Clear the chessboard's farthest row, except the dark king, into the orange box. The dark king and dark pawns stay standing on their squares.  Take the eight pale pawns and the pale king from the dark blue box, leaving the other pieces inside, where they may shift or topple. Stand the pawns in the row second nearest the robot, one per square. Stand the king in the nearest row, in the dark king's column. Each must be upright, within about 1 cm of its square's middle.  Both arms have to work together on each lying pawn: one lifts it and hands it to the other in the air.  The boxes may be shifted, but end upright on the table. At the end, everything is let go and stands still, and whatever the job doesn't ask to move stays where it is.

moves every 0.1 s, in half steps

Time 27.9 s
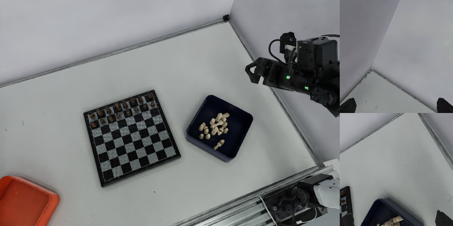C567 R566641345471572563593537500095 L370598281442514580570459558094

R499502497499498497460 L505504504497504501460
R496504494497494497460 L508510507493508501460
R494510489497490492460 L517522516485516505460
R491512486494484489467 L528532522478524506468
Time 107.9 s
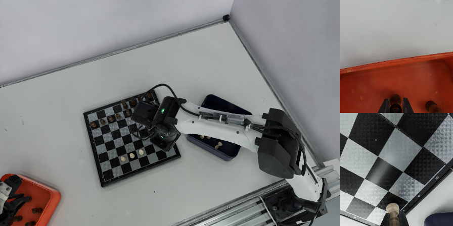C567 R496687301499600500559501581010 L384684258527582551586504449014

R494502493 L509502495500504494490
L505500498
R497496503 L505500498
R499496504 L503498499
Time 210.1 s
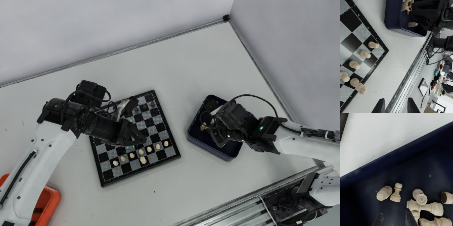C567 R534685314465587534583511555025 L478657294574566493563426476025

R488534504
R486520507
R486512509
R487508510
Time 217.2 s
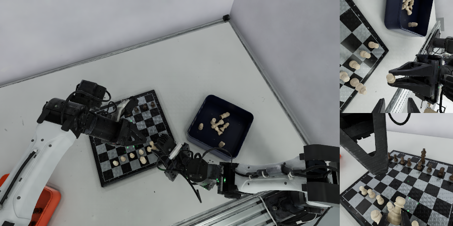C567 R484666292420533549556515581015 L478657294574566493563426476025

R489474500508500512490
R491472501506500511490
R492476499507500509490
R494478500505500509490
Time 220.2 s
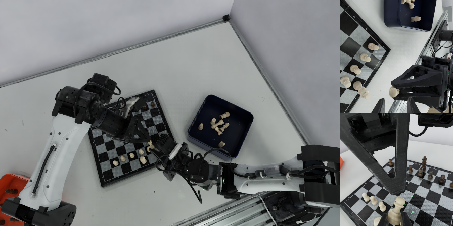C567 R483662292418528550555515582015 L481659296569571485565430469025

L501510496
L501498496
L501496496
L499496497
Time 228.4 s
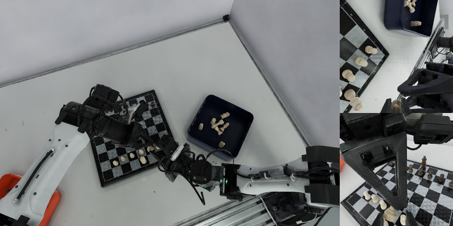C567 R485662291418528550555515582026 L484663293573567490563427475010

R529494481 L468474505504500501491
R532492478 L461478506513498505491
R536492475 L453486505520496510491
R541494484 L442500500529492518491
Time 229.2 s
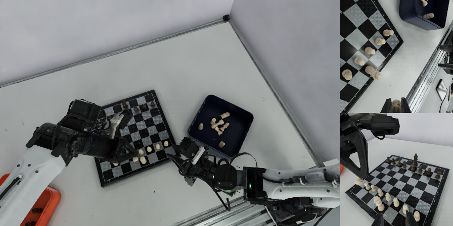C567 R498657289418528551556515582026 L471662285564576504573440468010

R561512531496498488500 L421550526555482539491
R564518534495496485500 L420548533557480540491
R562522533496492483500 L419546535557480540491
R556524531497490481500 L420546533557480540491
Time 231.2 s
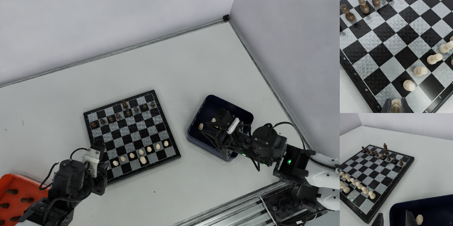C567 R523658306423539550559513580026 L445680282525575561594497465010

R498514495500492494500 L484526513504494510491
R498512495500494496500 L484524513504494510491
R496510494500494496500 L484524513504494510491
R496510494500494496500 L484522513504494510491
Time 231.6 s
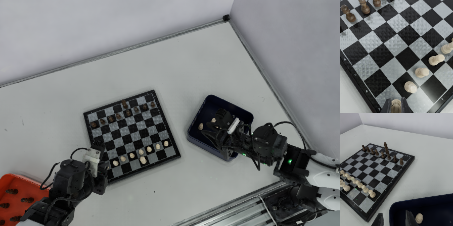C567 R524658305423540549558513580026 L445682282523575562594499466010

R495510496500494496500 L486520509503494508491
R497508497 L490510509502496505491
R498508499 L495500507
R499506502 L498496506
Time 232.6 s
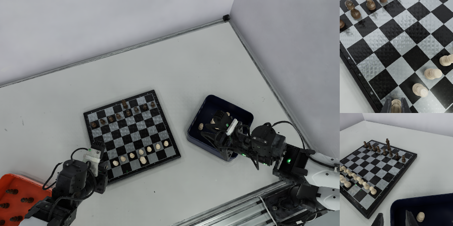C567 R523660305422542547556512582026 L443684283520575563595502468010

L502498501500500500516
L502498501500500500514
hold
hold
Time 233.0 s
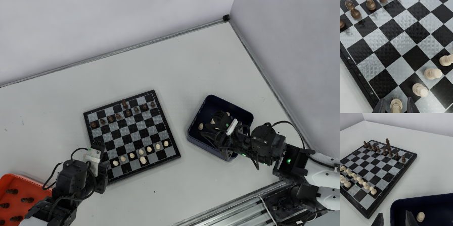C567 R523660305422542547556512582026 L443684283520575563595502468024

hold
L500492500
L499484497
L498468495
L499450493
L493430491
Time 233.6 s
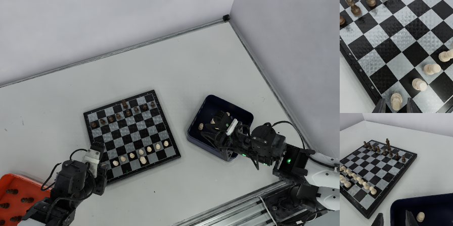C567 R523660305422542547556512582026 L442682282519576562595502468024

L485420488
L465428475
L446438463
L427454456
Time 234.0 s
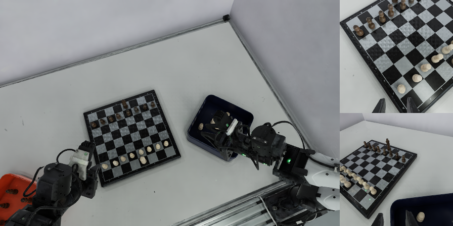C567 R523660305422542547556512582026 L438669280518573565595504469024

L419468448
L431488447492506499500
L434504439489508500500
L440508440487510499500
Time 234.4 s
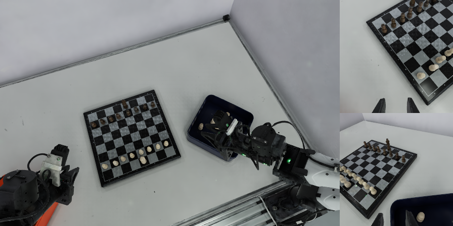C567 R523660305422542547556512582026 L425663275516573567596505472024

L448508443490510498500
L458506449493510497500
L469508453493510497500
L478512459493510497500
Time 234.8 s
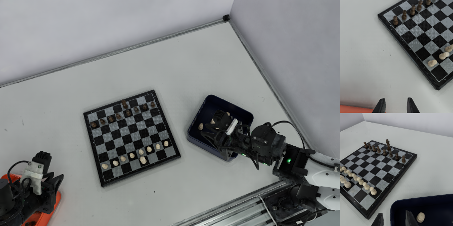C567 R523660305422541547556512582026 L416661271516573566596505472024

L482512463493510495500
L491514468493510495500
L494514472493508495500
L496512473493508495500
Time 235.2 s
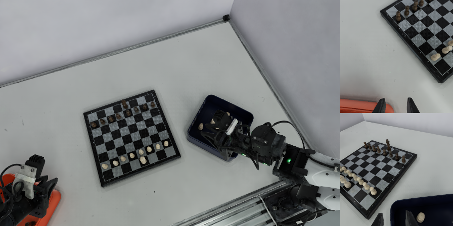C567 R523660305422541547556512582026 L413661268516574565595505470024

L493510474496506494500
L491508475496506494500
L492506477498506495500
L498508478496506494500
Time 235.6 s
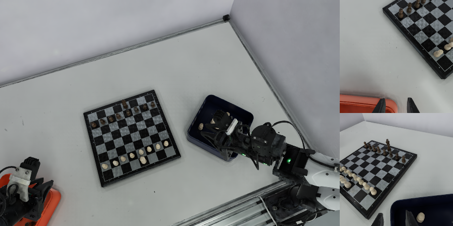C567 R523660305422541547556512582026 L410661267516575564595505470024

L503508482496506494500
L507508483496506494500
L508508486498504495500
L507506488499504493500
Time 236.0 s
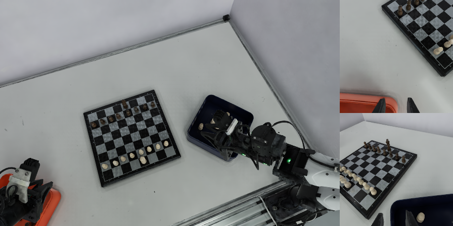C567 R523660305422541547556512582026 L410661266517575564595505469024

L506506490499504493500
L504506489498504495500
L504510489
L506508491
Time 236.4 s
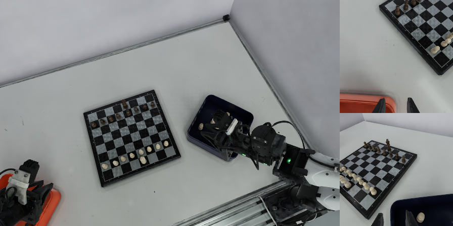C567 R523660305422541547556512582026 L411661265520575563594503467024

L502506494
L500502500
hold
hold
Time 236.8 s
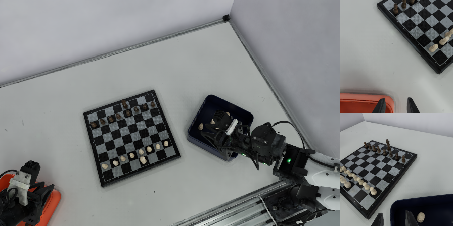C567 R523660305422541547556512582026 L411662265520575562594502467024

hold
hold
hold
hold
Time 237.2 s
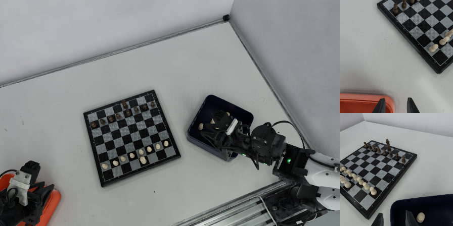C567 R523660305422541547556512582026 L411662265520575562594502467024

hold
hold
hold
hold
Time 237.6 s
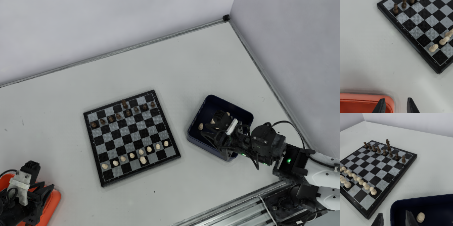C567 R523660305422541547556512582026 L411662265520575562594502467024

hold
hold
hold
hold
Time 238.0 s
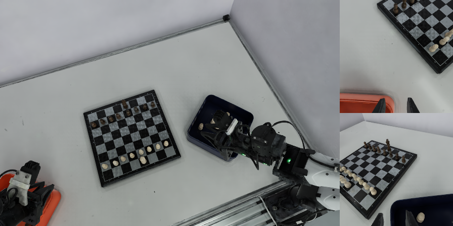C567 R523660305422541547556512582026 L411662265520575562594502467024

done
